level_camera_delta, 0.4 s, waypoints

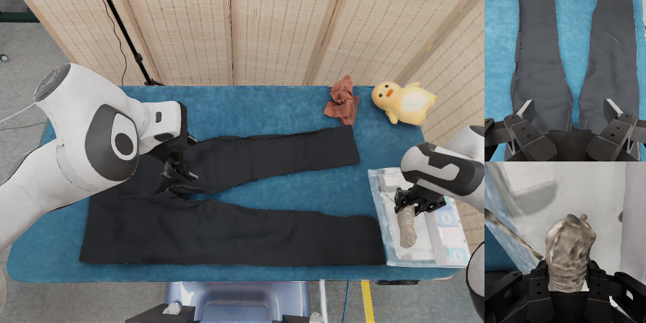R 522 816 167, -7 94 -34, 97 -1 -23, 38. L -116 582 242, 43 90 3, 8 -1 -100, 85. Camera 852, 0 93 38, 100 0 0

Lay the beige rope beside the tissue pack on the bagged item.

R498499499500500501534 L499499501500498500501
